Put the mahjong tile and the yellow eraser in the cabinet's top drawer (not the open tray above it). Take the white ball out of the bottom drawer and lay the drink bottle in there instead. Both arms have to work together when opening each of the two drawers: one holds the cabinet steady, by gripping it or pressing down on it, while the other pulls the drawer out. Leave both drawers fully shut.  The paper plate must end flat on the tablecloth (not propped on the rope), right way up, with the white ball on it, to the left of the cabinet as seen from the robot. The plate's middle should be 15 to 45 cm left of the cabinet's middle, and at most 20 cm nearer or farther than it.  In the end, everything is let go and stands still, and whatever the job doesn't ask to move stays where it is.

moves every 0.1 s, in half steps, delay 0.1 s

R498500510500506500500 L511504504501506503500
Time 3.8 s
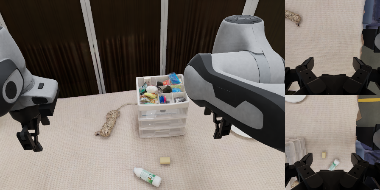C542 R553628352502600502509502400085e562544234 L427625342498600503511503401085e439544221

R497502520500512500500 L522510510503510503500
R493502547500528500491 L553524525507522509494
R489504567499542502491 L572534534509534514494
R486504587499552502485 L599544544514544518491
R485506595499556502491 L605548549516546519495
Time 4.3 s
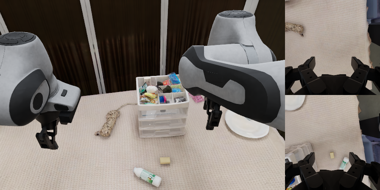C542 R551629362501600502484502401074e560540244 L439630347491599510489509401078e439543224

R484504597500558500485 L607550552516548519491
R484504597498560499491 L607550552514550520494
R485502595498560499485 L608546554515550521490
R486504597499558502491 L608546554515548521494
R487504596500558500485 L608548554516548519491
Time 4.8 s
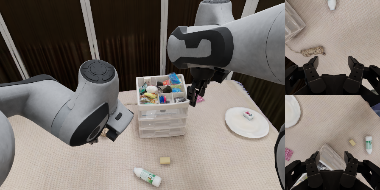C542 R547630387501600501434501425052e556536271 L468642360483594531442516420064e441538239

R487504596500558500491 L607548556516548519494
R484504597498558499485 L609546557516548519490
R487504596498560499491 L610546555515548521494
R490502586498554499487 L610546560516548519491
R488502575498546499493 L610548560516548519495
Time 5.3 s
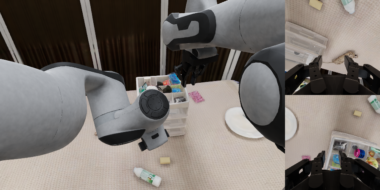C542 R544632411500600500404500471030e558540294 L497654372486585551410510457049e447537265

R492500548498530499493 L598542553515542517492
R496500533500518500500 L588534545516536515500
R500500511500508500500 L558520529511526511500
L535514520506514507500
L511506511501506503500
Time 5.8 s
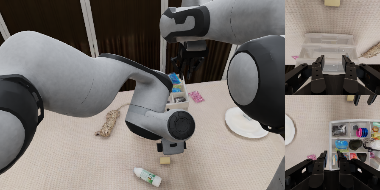C542 R542632421500600500400500492022e558543304 L519664382494577563401500490040e447544292

L504502506
hold
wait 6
R503508497 L503504510
R507516494 L506508517
R511536487 L509516538
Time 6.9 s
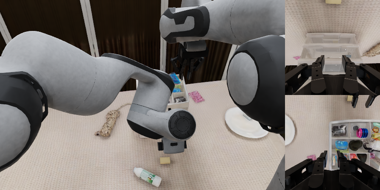C542 R543633421500600500400500492022e558544304 L520664384495577564400500492040e447546295

R513548483501502498500 L510518551502500501500
R509550487 L506510552
R504542495 L499502540
R499530502 L496496526
R499526502 L498498521
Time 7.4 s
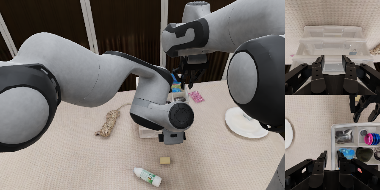C542 R545644418501600499400501492022e559544305 L521667395495576564400500492040e447551303

R500512500502500501478 L500502511
R500502500502500501478 L500500504
R500498500502500501482 L501498498500502500525
R501498498500500500491 L501498498500500500525
L500498500500500500523
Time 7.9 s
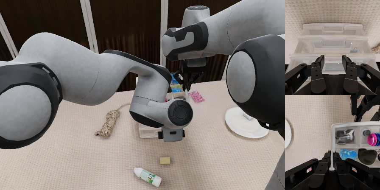C542 R545646418501600500400501492005e559544306 L521667397495577564400500492047e447552305

L501494503501500498513
L500494504500500500511
L501494503500500500511
L502494490502500501511
L502494477502500501511
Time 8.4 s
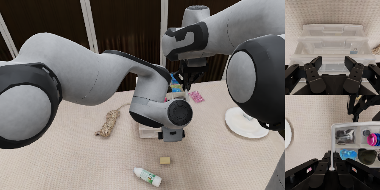C542 R545646418501600500400501492005e559544306 L521668397495577564400500492054e447551304

L505496448502500501511
L506498429500500500511
L508500419500500500511
L507500421500500500511
L506502423500500500511
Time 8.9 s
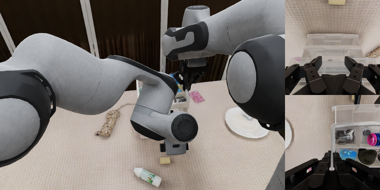C542 R545646418501600499400501492005e559544305 L522667383495577564400500492054e449547296

L506502423500500500511
L506502440500500500511
L504502456500500500511
L503504482498500499511
L501504492498500499511
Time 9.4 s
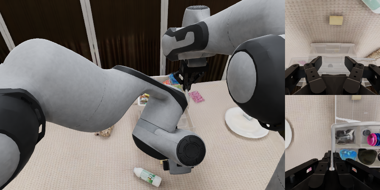C542 R545646418501600499400501492005e559544306 L523667369495576565400500492054e450543288

R497502501500502500518 L501504496498500499486
R497500501500502500518 L501504496498500499486
R497500501500500500516 L501504496498500499486
R505498498500498500507 L500504496498500499488
R508496497 L496506494
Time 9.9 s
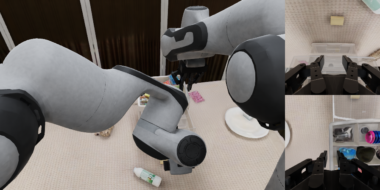C542 R544646419500600500400500493022e559544306 L524667368495576564400501492041e450543287

R503498497 L497504497
R500500500 L500500500
R500500500
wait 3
R500486500 L500500489
R500472500 L502500479
R501446498 L502494467
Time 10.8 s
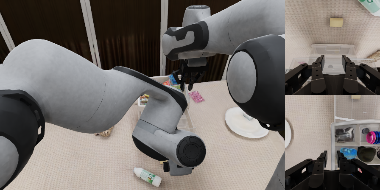C542 R545644418500600500400500492022e559544305 L523667367495577564400500492040e450542287

R501432498500496500500 L504490463
R519448495500494500500 L500494466
R540472490498494499500 L499500470498500499500
R578508481498490499506 L496530483481500499508
R599520476500488500506 L494552493468502499508
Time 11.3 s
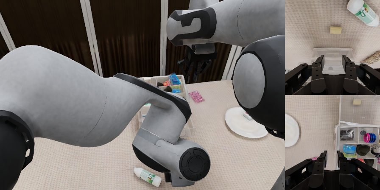C542 R551633417501600499401501488023e560542301 L524667358495578562400500492041e451541282

R614540482502488501508 L489578506458502497513
R616552493502488501500 L490588509458502497507
R610570510501486503506 L496564505470502499507
R606574519501486503500 L501536503483502500500
R602576524500486500506 L504506500
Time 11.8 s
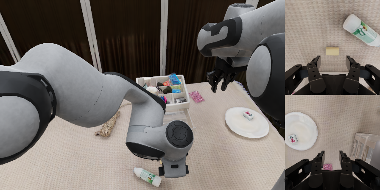C542 R580646414500600500403500476034e566543303 L521685359498593536400500493056e448548299

R601574528501486498500
R601574528501486498507
R604576525500486500500
R604576525500486500506
R603576529502488501500
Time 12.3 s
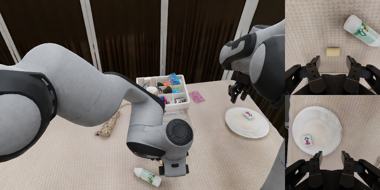C542 R608666420500600499407500464044e575553317 L521685359498594534400500494058e448548299

R591568526502490501505
R581560523500490500500
R551536518500492500500
R529522513
R509506505
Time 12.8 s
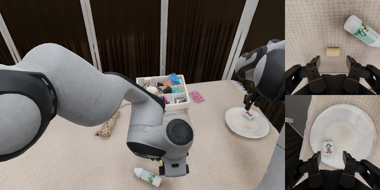C542 R628682425500600500410500456049e585565327 L521685359498594534400500494058e448548300

hold
hold
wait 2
R500508500500498500500 L499508504
R502518501 L500516506
R504540501502494501500 L499536515
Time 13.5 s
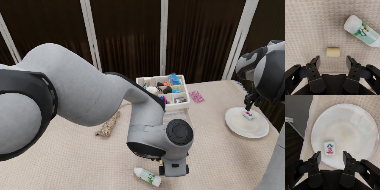C542 R628683425500600499411500455049e586567328 L521686359498594534400500494058e448549301

R505556504502492501500 L498550521
R503560503 L500554522
R500554504 L500548522
R500534504 L501530515
R501524503 L501520509
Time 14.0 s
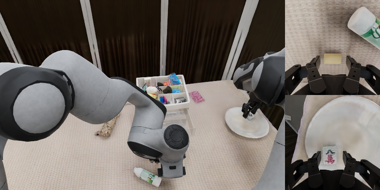C542 R629696425499600500412499452049e588572332 L521697363498594534400500494058e449556310

R501508503 L500508504
hold
R501498503501500498460 L502500501500502500460
R500500500500500500460 L500500500500502500460
R500500500500500500460 L500500500500500500460
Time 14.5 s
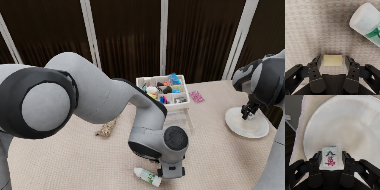C542 R629698425500600500412500452041e588574332 L521699364498594534400500494049e450558312

R500500500500500500464 L500500500500500500460
R500500500500500500469 L500500500500500500461
R500500500500500500469 L500500500500500500461
R500486500500500500469 L501488496500500500461
R500472500 L501476492
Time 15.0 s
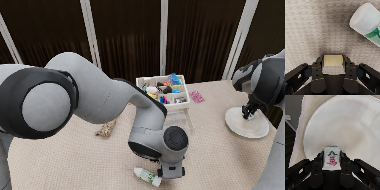C542 R629698425500600500412500452031e588573332 L521699364498594534400500494039e450557311

R500436500 L497448480
R499410497 L490426470
R490402492 L475416469
R480414486 L464418471
R447432465 L438424478
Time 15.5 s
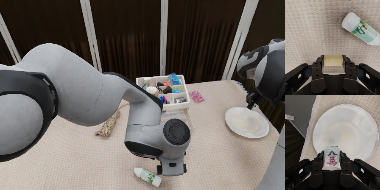C542 R628679425500600500412500452031e585564326 L519684359498594535400500494039e448547296

R420436446 L415422487
R395444427 L403428497498498499490
R437472457 L438458495
R439482457 L439462496
R426478448 L420452501
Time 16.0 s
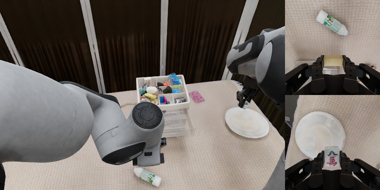C542 R610666413499600500412499452031e574549311 L501667358498594534400500493039e448537265

R386458424 L385430509
R381450424 L406442498
R399462429 L431458497
R401466430 L452474501
R392462429 L464482499
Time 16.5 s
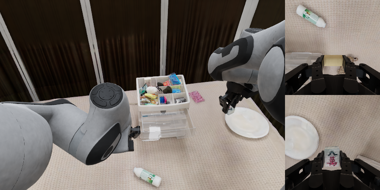C542 R583656396499600500412499452031e564539292 L479653360498594534400500493039e444537246

R403462435 L490496494
R417470442 L495500496
R448482463 L500502496
R466488476 L499502497
R490494492 L499502497
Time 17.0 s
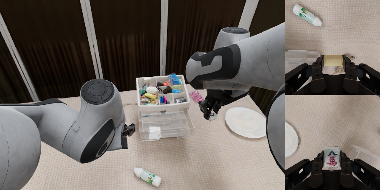C542 R562649382500600500412500452031e558536274 L476651360498594534400500493039e443537244

R497498497 L499502497
hold
hold
R490500498
R479500498
R451498500
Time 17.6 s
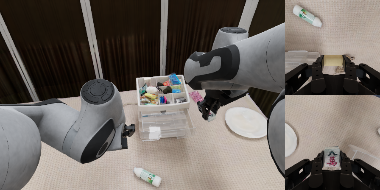C542 R561648382500600500412500452031e557536273 L476652360498594534400500493039e443537244

R429498501
R404496504
R393496504
R408504505
R426514504
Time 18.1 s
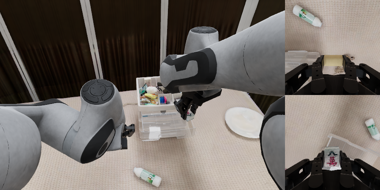C542 R539648382500600500412500452031e555536275 L476652360498594534400500493039e443537244

R460538504
R474558505
R494566504
R501562503
R501540503
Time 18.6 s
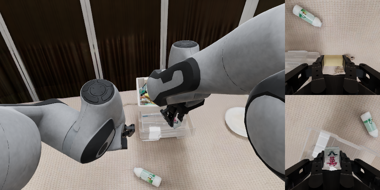C542 R530660382499600499412499452031e554537283 L476652360498594534400500493039e443537244

R501528503
R501510503501500498515
R501502503501500498515
R499498502501500498515
R500500500500500500509
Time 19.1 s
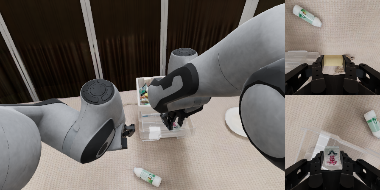C542 R530665382500600500412500452041e554538286 L476652360498594534400500493039e443537244

R500488500
R502476501
R502444501 L509500505
R503424499 L520500510
R519430496500504504500 L548498527
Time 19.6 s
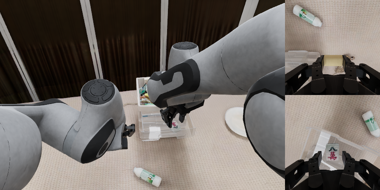C542 R530657383500600500412500452046e554537282 L477651360498594534400500493039e444537245

R535450492499508508500 L566498540500498500490
R575482490499514515500 L588494555
R597492488501518520500 L598494562
R616498487501520524495 L605492566
R618502490501522524495 L603494566
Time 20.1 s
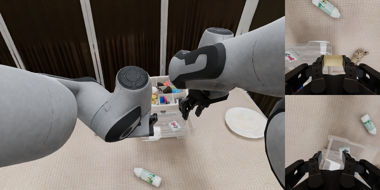C542 R547648381488599501407489464045e557536273 L497650371498594534400501493039e447537261

R618512500501524526494 L585502556
R616522506501524526500 L570508546
R615536514501524526500 L542534529
R612540522501524526500 L527556519
R608542526501522526500 L510570506
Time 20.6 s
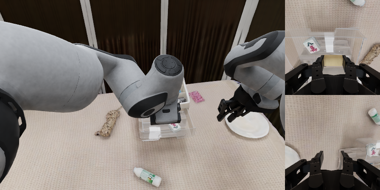C542 R579653381467594507406468487039e564537279 L515653382498594534400500493039e447541283

R608544526501522524500 L504566506
R610546527501524524494 L500544506
R610546527503524525494 L503532503
R611544528503522527493 L503514503500498500514
R611544530501522526500 L503506503500498500513
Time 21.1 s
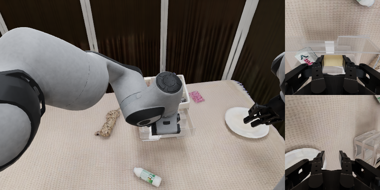C542 R608666387450585518415448507032e577544300 L516665382498594534400500492039e447545293

R611544530501522526500 L501500503500500500513
R611546530501522524500 L502502501500500500507
R611546528501524524500 L502492501
R613544529501524524500 L502480501
R597538527502520522495 L500450500
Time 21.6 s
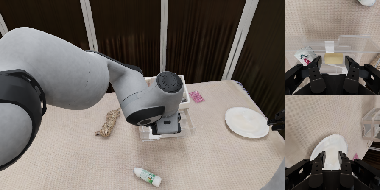C542 R637678393438572531433430525030e597562316 L516664383498594534400500492052e447544292

R586532522501516520495 L499428497
R556520517501512513500 L500432483502500501500
R535510514502506507500 L503452469504500501500
R510502508 L510484435510500502500
R502500505 L513498415515500501500
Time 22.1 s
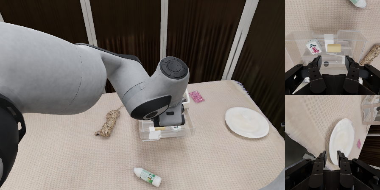C542 R654684396433563540445422531025e611578319 L517650378497593536400500492052e448540279

L517510406517500500493
L515514416517500500493
L519532451517500500493
L523552473515500499500
L521550495511500500500
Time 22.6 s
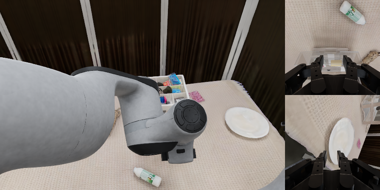C542 R654684397433563540445422531025e611578319 L522654359496587549400499492043e450537265

L515536506
L507510509
L506502500
hold
hold
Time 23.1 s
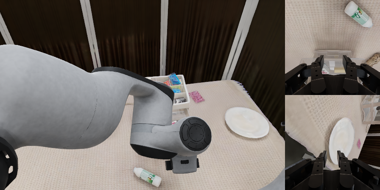C542 R654684397433563540445422531025e611579320 L524660359496585552400500492042e450539275

hold
R492512503 L499500513
R486522508497500501500 L498500523
R472548517 L498500544
R463562524498502499500 L497504557
R458548527 L497502574
R458522525 L496502582
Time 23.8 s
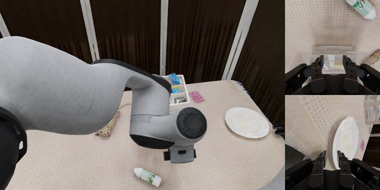C542 R648694400433563538446422533025e611582322 L523660368495585552400500492042e449540280

R500500500 L500500500
R500500500500500500500 L500500500
R495502502 L499498491
L499496525
L498508510
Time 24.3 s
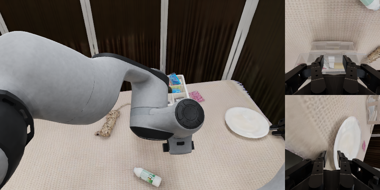C542 R647695400432563538446422533025e611583323 L523659374495585552400500491042e449541284

L502504494
L503496499
hold
hold
hold
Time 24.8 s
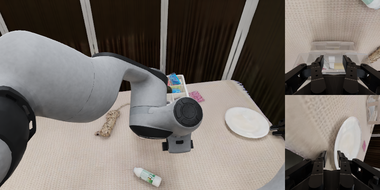C542 R647695400432563538446422533025e610582323 L523660374496585552400500492042e448542286

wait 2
R494496504 L499502513
R488494508503502499500 L498500527
R482496514 L496502554
R478498517 L497502569
R479502515 L497502563
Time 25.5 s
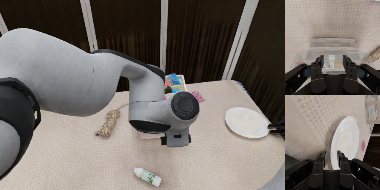C542 R644695402433563539446422533025e609581323 L522660381496585552400500492042e448543290

R484500513 L500502545
R493498506502500501475 L499498530
R499496502502500501475 L500498532
R502498501500500500478 L499500532
R500498500500500500488 L500500528
